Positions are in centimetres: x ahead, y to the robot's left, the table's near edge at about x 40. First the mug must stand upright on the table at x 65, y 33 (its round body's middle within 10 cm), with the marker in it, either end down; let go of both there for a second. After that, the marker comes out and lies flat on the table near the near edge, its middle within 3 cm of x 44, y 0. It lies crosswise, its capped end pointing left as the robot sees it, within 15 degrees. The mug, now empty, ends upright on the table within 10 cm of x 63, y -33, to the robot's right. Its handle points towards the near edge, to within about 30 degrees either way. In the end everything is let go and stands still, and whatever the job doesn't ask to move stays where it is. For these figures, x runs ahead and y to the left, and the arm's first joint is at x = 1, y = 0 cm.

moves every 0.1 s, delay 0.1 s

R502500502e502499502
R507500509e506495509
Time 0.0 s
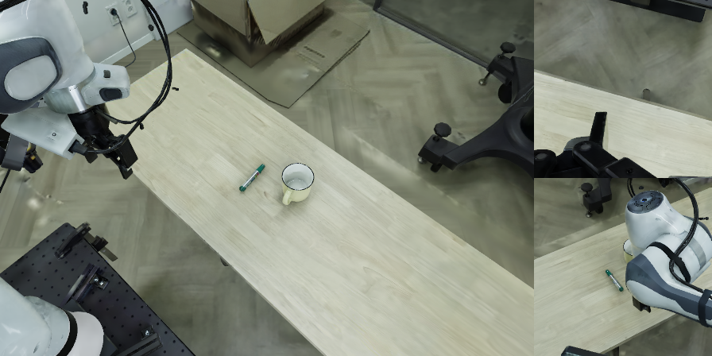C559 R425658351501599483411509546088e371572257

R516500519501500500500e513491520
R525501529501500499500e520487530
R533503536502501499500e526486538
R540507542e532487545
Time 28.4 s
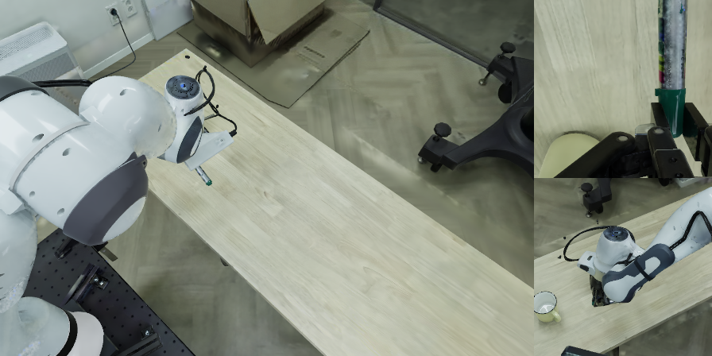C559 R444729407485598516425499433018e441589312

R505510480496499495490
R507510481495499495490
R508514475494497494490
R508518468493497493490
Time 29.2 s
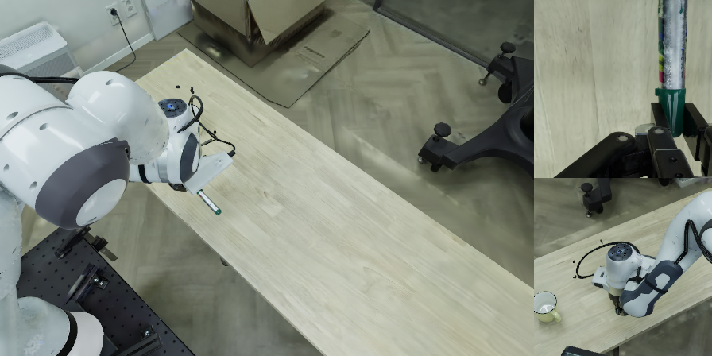C559 R449741387500600499430499428018e435587316

R506510480496498495490
R505511484497499495490
R507513482497499495490
R506516480496498495490
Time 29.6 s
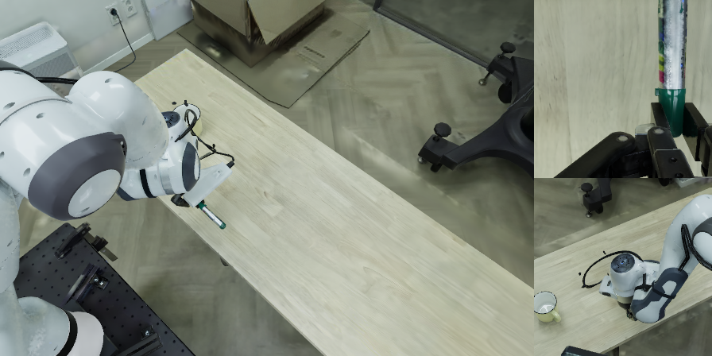C559 R451747377507599492433499426018e434588319

R504512486497499496490
R505507491498500497490
R502507496
R501509499
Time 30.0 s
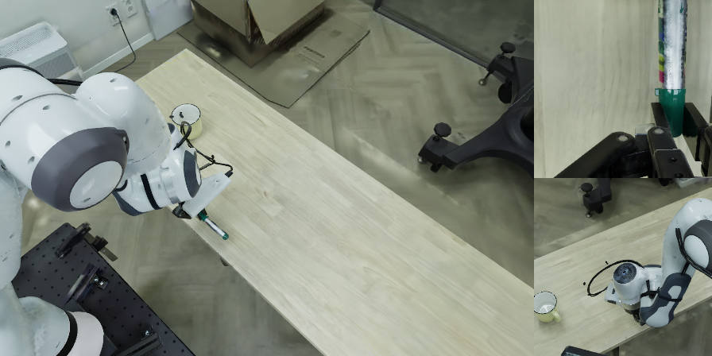C559 R453752371512599489434499425018e434590322

R502509500
R501508501
R502506501
R501506500
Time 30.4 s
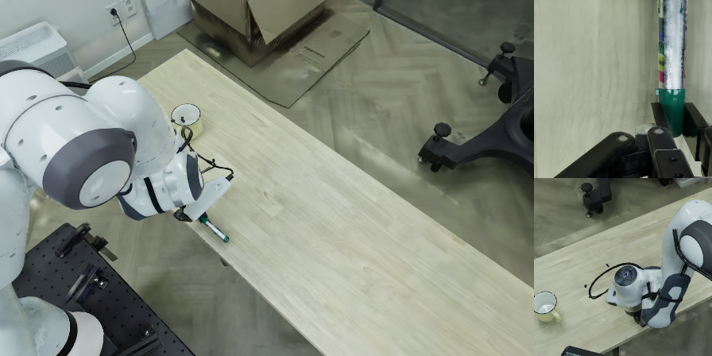C559 R453755371512599489434499425018e435592324

R501505501
R501504501
R501502501
R501502501
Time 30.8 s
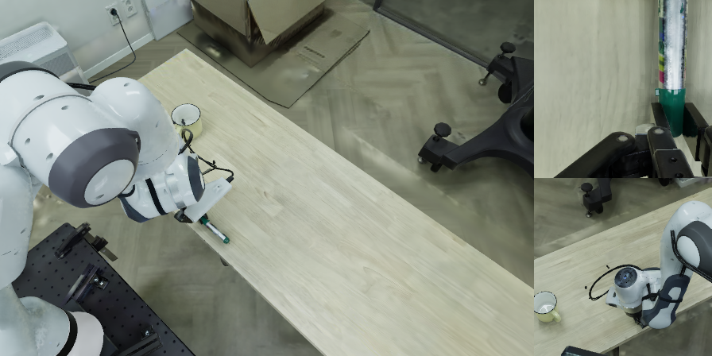C559 R453757371512599489434499425018e435593325

hold
hold
R501500501500500499524
R501500500500500499524
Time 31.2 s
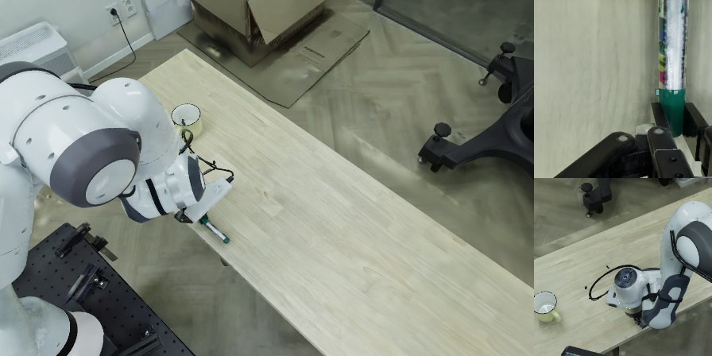C559 R453757371512599489434500425018e436594325

R500500500500500500524
R500499500500500500515
R500485501500500500506
R499470501
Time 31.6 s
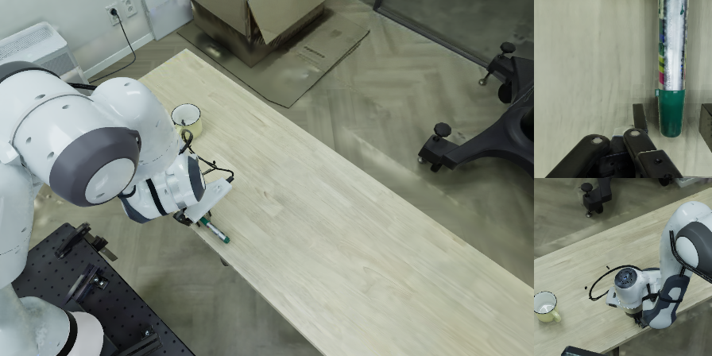C559 R453757371513599489434500425042e435593325

R494459515501506500500
R487461529502512500500
R481468543502514500500
R482470544502515500500
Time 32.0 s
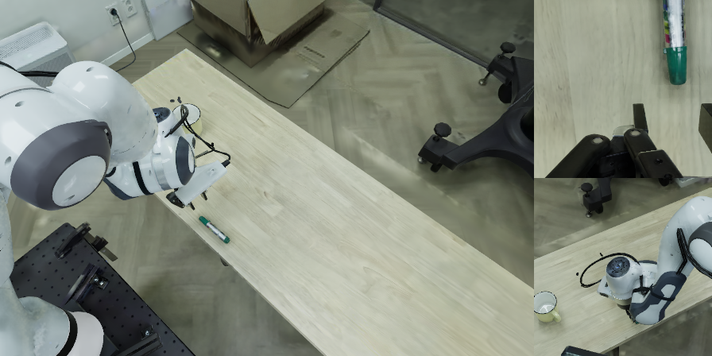C559 R450742380512599491426503433042e429585320

R486475537503513500500
R489480530502511500500
R489483526502510499500
R493488518501506499500
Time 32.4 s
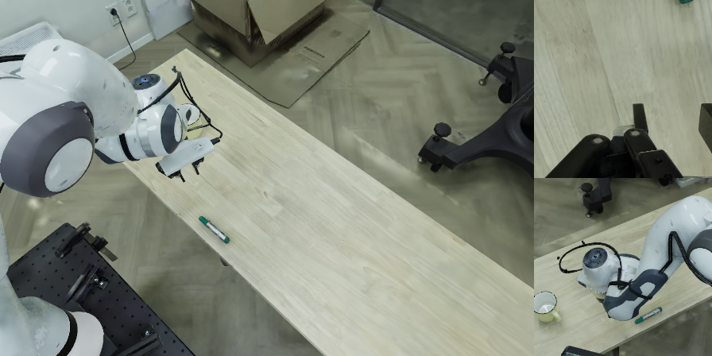C559 R445732396511599493415506448042e424583321

R492490519501507499500
R491491524502510500500
R487488533502510499500
R490492522500507499500
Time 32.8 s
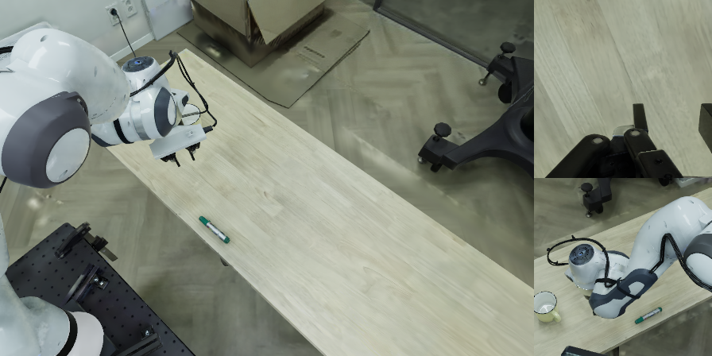C559 R441728406511599495409508459042e422584323

R492495521500507499500
R492496526502510499500
R488494534502511499500
R491496522501507499500
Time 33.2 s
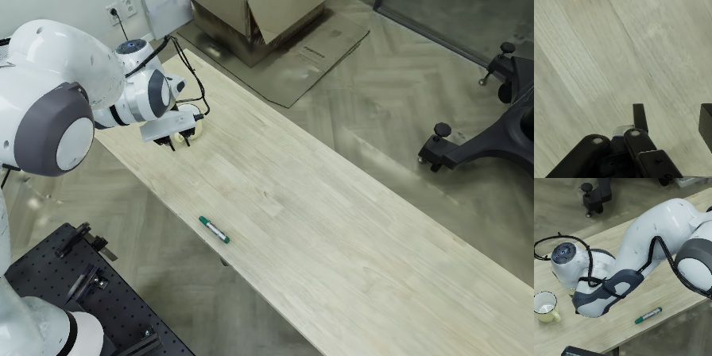C559 R437725417512599496405510471042e421586328

R494498521501507499500
R492500526501510498500
R487500536501510498500
R491499524500507498500
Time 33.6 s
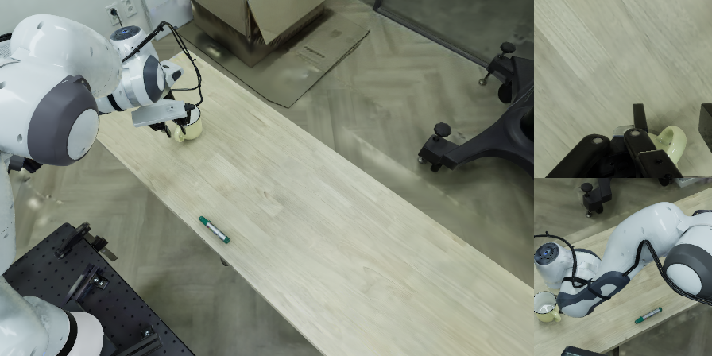C559 R433724428513599497402512484042e419590333

R495501522501507499500
R493502525502509498500
R486504536502510498500
R490503523500507498500
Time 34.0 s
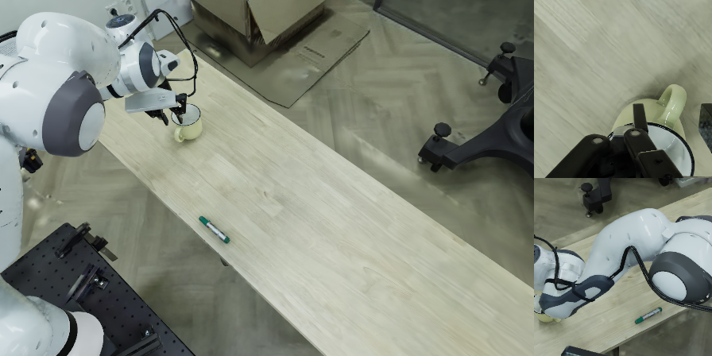C559 R429725439514599497401514497042e417596340

R495502521500507498500
R495503522501508498500
R490504526501507498500
R491504520500506499500
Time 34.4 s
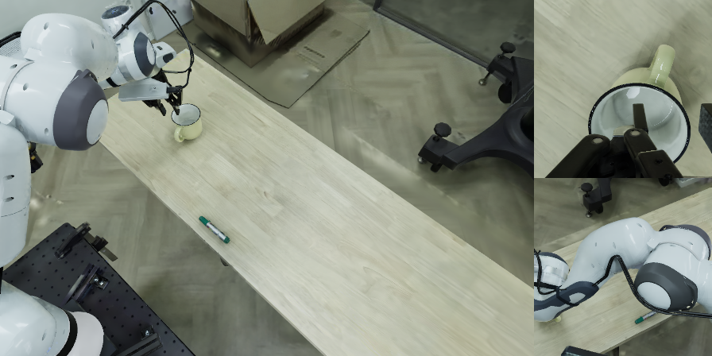C559 R425727449517599497402517508042e414603346

R497501514500505499500
R498501511500504499500
R496502510
R497501508500502499500
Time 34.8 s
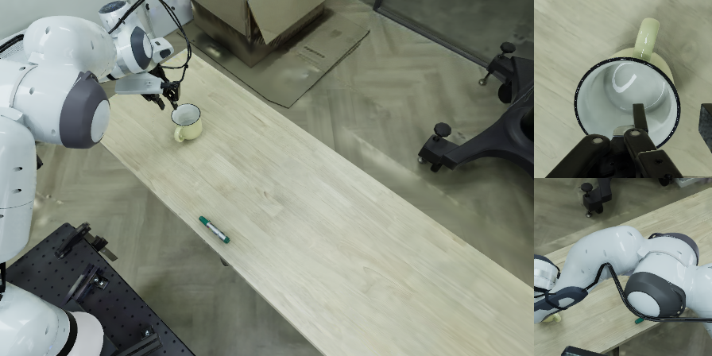C559 R423728455518598497403518514042e412608351

R498500507500503500500
R497500506
R497501507500502499500
R498501507500502499500
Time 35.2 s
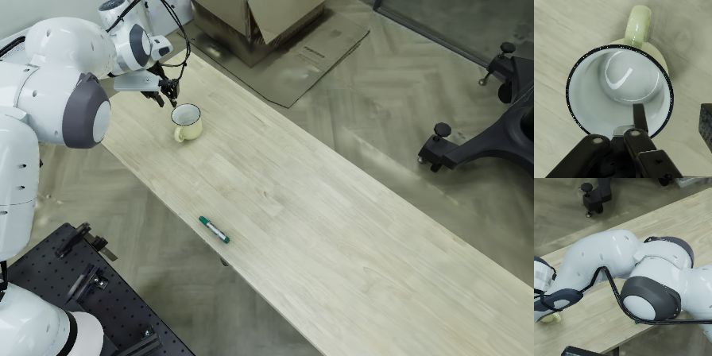C559 R422728458518598496403518517042e411611352

R498501505
hold
hold
hold
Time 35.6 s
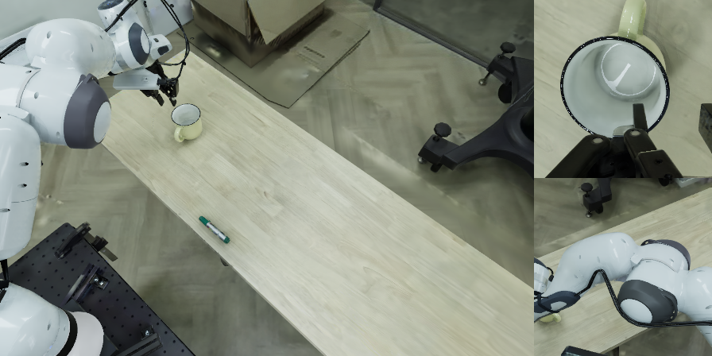C559 R422729460518598496403519518042e410613354

hold
R501509499
R503519499
R504526500500501500495
R504523501501501500495
R503516501
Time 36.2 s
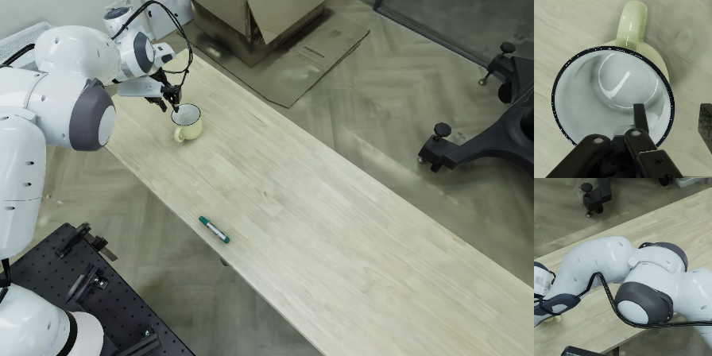C559 R423736459518598496404518519039e411616355

R502512501
R502510500
R502508501
R502507501
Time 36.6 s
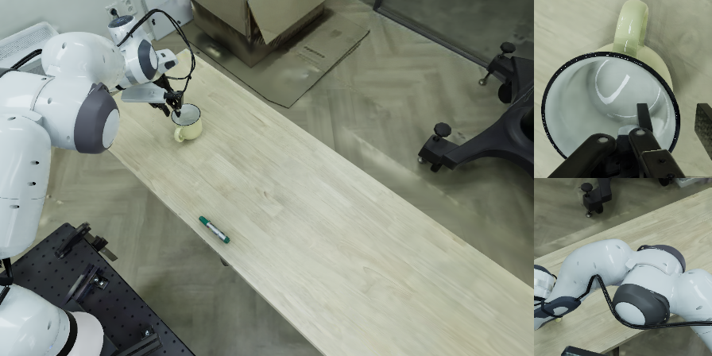C559 R424741459518598496404518519037e411620356

R502507501
R502508501
R502508501
R501506501
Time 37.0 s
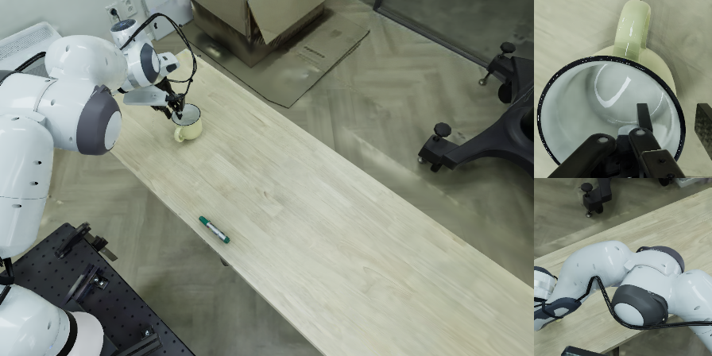C559 R424744459518598496404518519037e411621357

R501502501500499499463
R500500501500499499463
R500500501500500500466
R501500500500500500477
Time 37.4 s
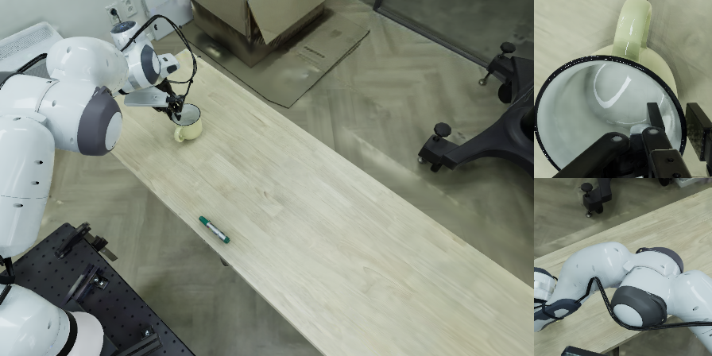C559 R424745459518598496404519519018e411622357

R501500500500500500487
R500501500500500500490
R500501500500500500490
R501486499500500500490
R502472498
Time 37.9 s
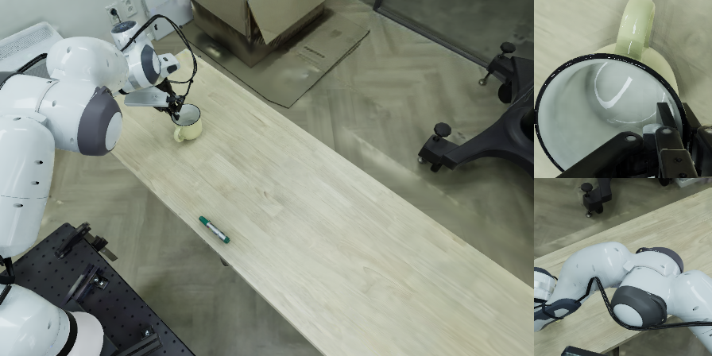C559 R425745459518598496404519519010e412621356

R515461486500501500490
R526462474500502500490
R532481469500502501490
R527493474500502501490
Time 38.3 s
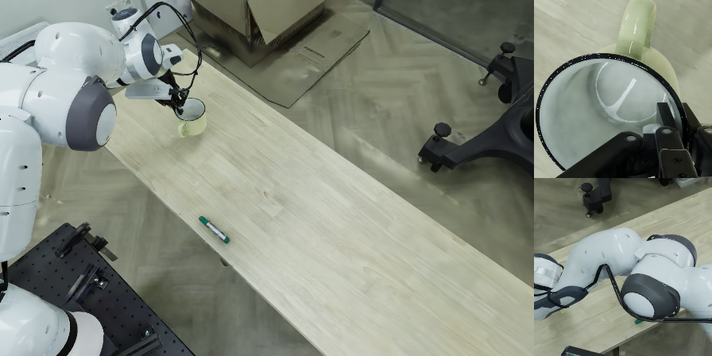C559 R433732452519598495404519521010e414610351

R522499477
R514496486
R517494484501501500490
R521497481501502500490
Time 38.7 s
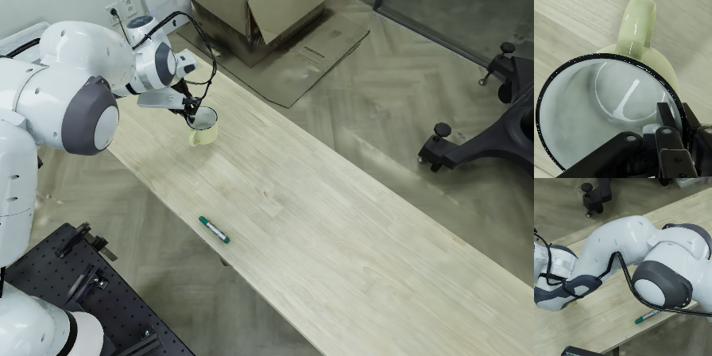C559 R442731444518598495404519522010e418604346

R527498475501503500490
R518497483
R515497485
R519498482500501500490
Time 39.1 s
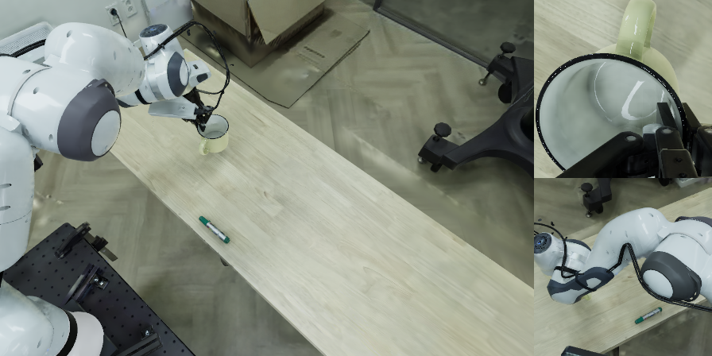C559 R450731436518598495405518525010e422600342

R529498475500502500490
R519497484
R514497486500501500490
R518498483
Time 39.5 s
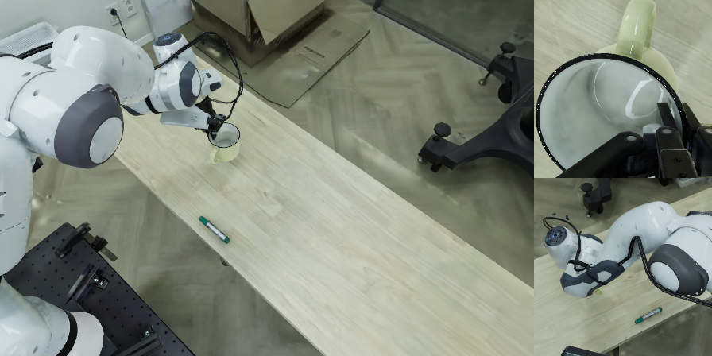C559 R459732428518598494406518527010e425598338

R529498474500502499490
R519498483
R514498485501501500490
R518498483500502500490
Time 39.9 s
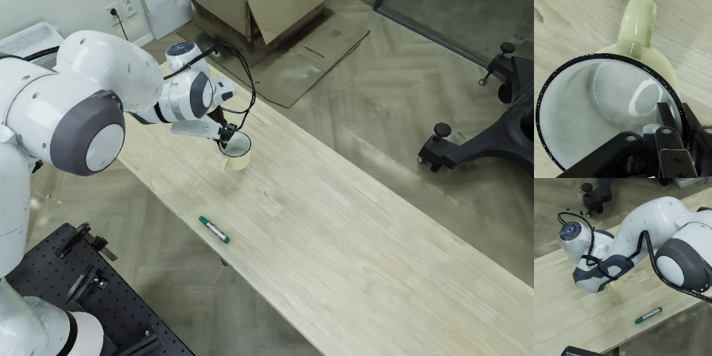C559 R468732420518598494406519529010e427596335

R530498474
R520498484
R515498487501501500490
R518497483
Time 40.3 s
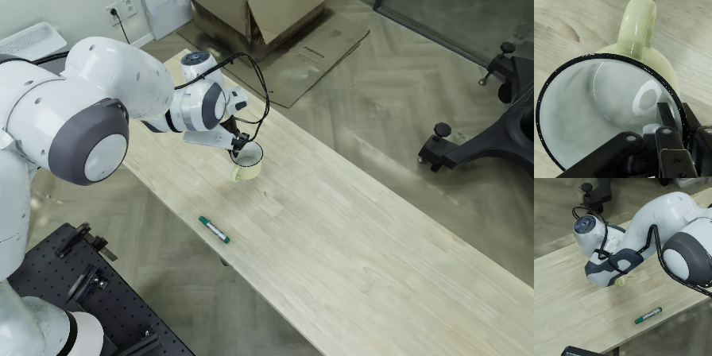C559 R477732413518598493407519531010e430595331

R528498474500502500490
R519498483
R515498487501502500490
R518498484
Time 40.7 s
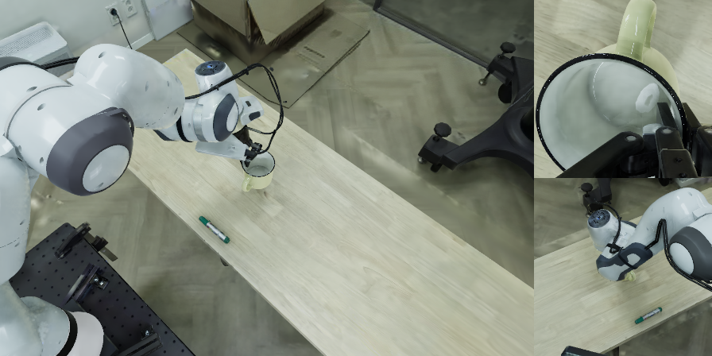C559 R485732405517598493408519533010e433594328

R529498474500502500490
R519498483
R515498487500501500490
R518498485501502500490
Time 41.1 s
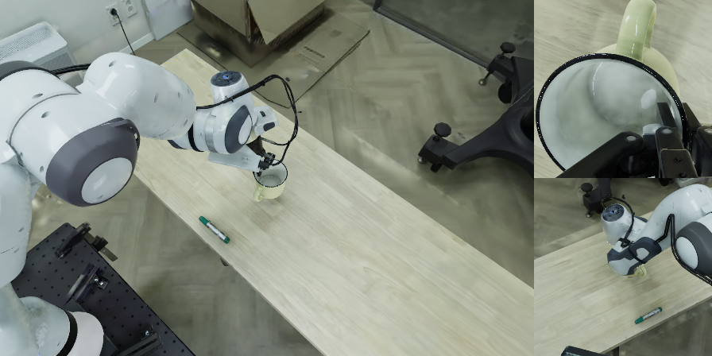C559 R494733397517598493408519535010e435593325

R529499474
R520498483
R514498487500501500490
R518498485500502499490
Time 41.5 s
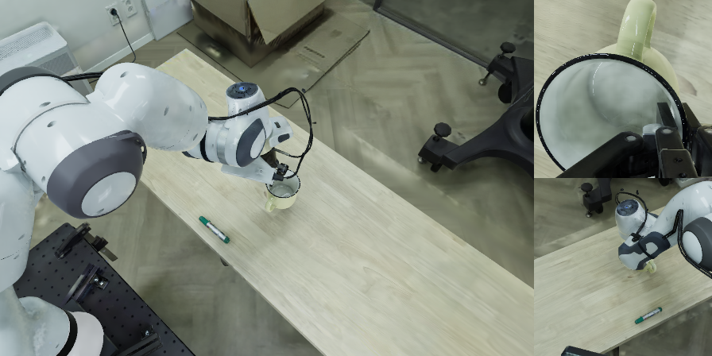C559 R503733389517598493409518537010e438593322

R529498475
R520499483500501500490
R516499487
R519499486500502500490
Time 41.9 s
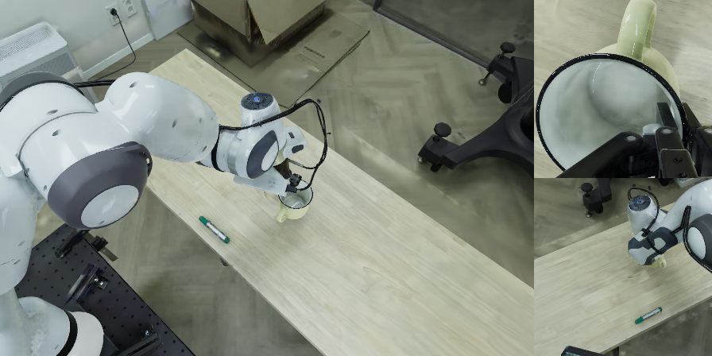C559 R511733381517598492410519539010e441594319

R530498476
R520499483
R516499488501501500490
R519499485500502500490
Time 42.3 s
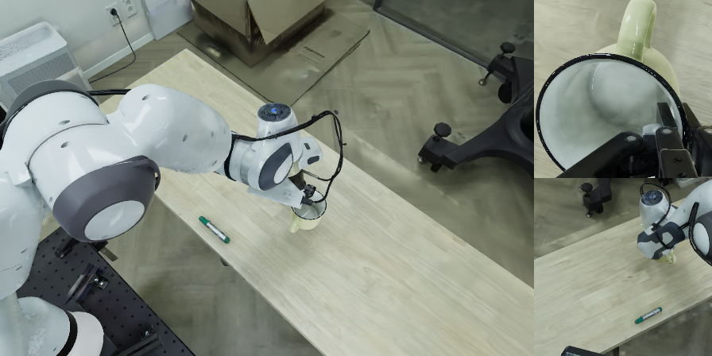C559 R520734373517598492411519541010e444595316

R529499476500502500490
R521499483
R516499488501501500490
R519498486500502500490
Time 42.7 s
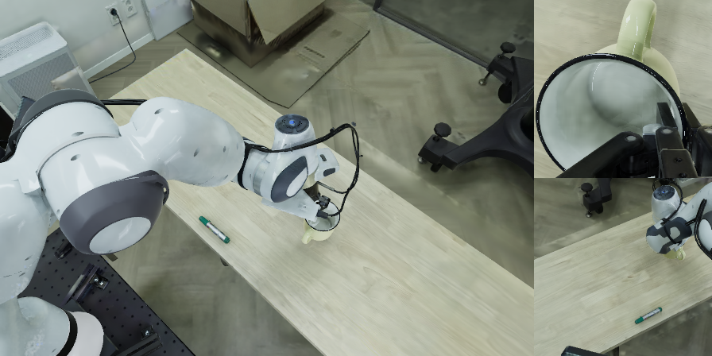C559 R529734365517598491412519543010e447597313

R530499476
R521499484500501500490
R517501488501502500490
R518502486
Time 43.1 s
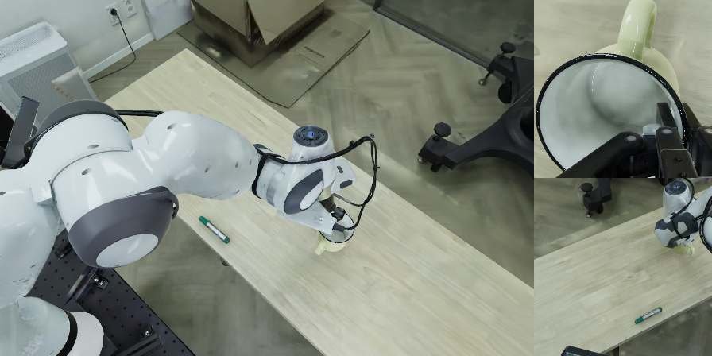C559 R538735357517598491413519545010e451599311

R526502479500502500490
R520502483
R509506495
R503510500
